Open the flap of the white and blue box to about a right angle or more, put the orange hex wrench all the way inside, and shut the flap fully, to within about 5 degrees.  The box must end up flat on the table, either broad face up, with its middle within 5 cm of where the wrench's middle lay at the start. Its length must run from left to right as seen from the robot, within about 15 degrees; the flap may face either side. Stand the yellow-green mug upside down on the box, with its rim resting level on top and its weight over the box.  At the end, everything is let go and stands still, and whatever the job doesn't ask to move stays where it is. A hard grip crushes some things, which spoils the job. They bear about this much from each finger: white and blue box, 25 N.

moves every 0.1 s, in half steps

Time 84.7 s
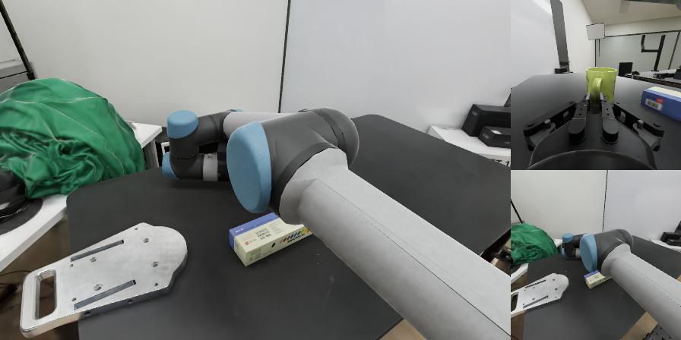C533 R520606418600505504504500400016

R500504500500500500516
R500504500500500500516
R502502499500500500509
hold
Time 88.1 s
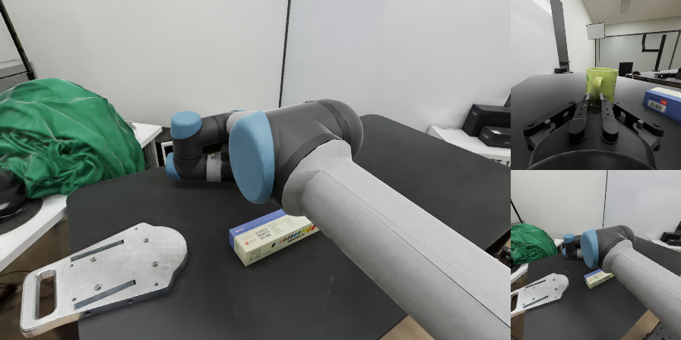C533 R522607418600505504504500400016

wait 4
R505486496506504501490
R516450484520516502490
R531402469540528501490
R543362454553538498490
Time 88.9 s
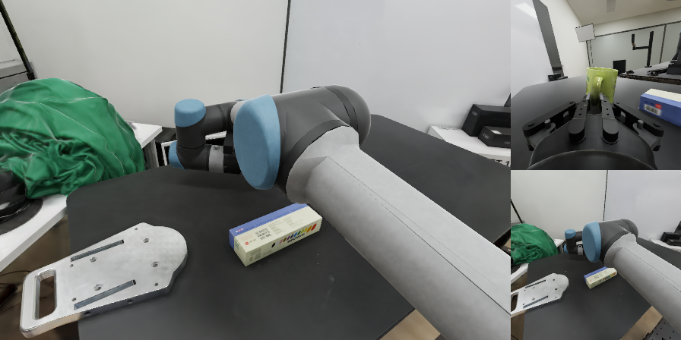C533 R525597415600505494493515401016

R545348447557540494490
R537362451550538492490
R525402464536526493490
R512450483517512496490
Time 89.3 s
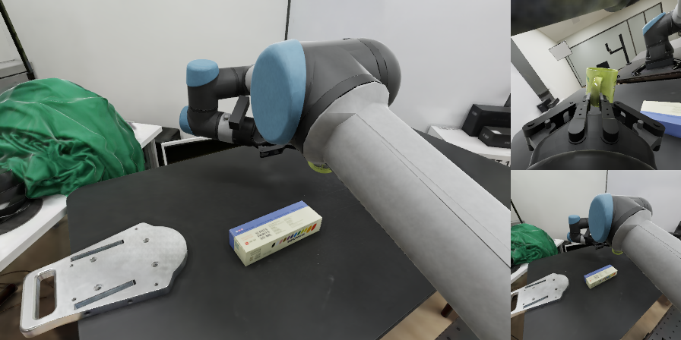C533 R531576407597506475475542413016

R503482495
R500492500
R500494500
R500494500
R500494500
R500496500
hold
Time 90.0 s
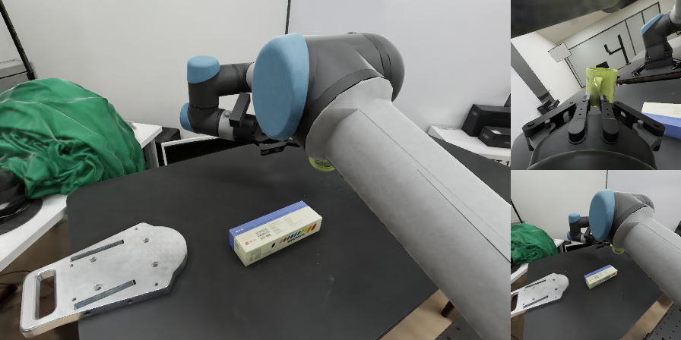C533 R532575407597505475475543413016

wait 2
R500498497
R502500496504504499490
R505500491509506498490
R507502486515510496490
R510504481518514493490
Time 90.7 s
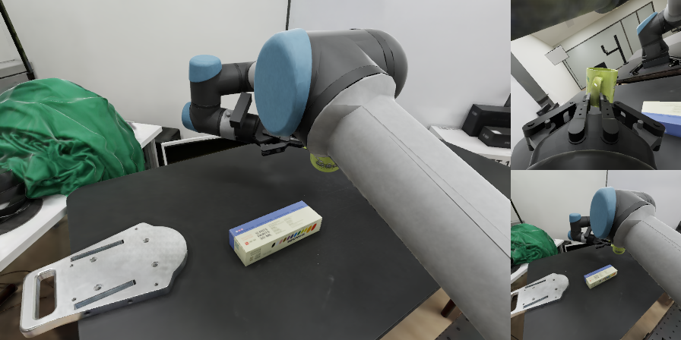C533 R533574405596506471472549417016

R512504477524518491490
R513504471527522488490
R513504469531524487490
R513504466534528485490
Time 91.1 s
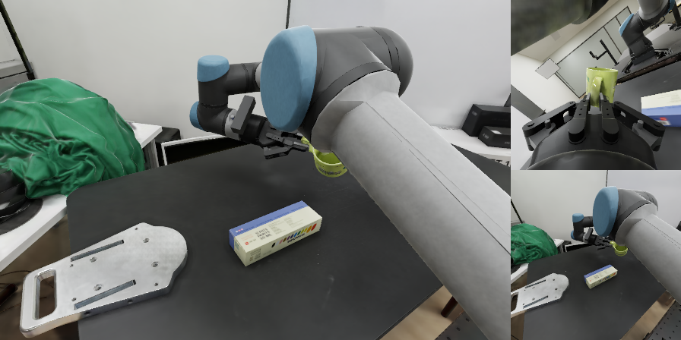C533 R535574400591505460466565432016

R513504463534530482490
R512504459537532479490
R509502458539532475490
R507500455543534470490
